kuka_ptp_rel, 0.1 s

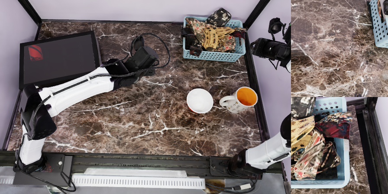R joints -12 104 82 -26 -15 -2, 488 -494 169, 70 7 -71, -8 -98 -17, 31. L joints -54 127 112 -33 -24 -48, 398 -32 159, 68 -25 -69, -5 -95 30, 30. Camera -6 -36 824, 36 1 -93, 3 -100 0

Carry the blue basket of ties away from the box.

R: PTP_REL {A1 0.00, A2 0.00, A3 0.06, A4 -0.04, A5 0.00, A6 0.01}
R: GRIP(31.8)
L: GRIP(30.2)
